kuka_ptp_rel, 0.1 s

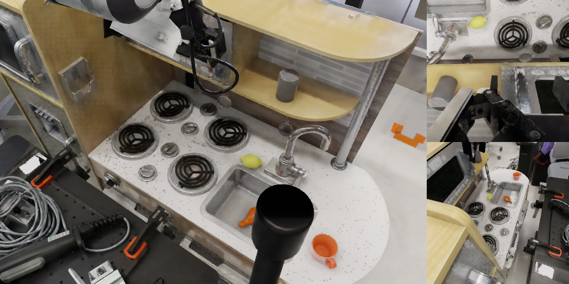R joints -26 10 23 -131 -12 159 6, 610 -32 359, 32 -2 -95, 0 100 -2, 67. Camera 153 -405 812, 51 38 -77, 60 -80 0

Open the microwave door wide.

PTP_REL {A1 0.26, A2 0.71, A3 -0.23, A4 0.90, A5 -0.70, A6 -0.22, A7 0.61}
GRIP(67.2)
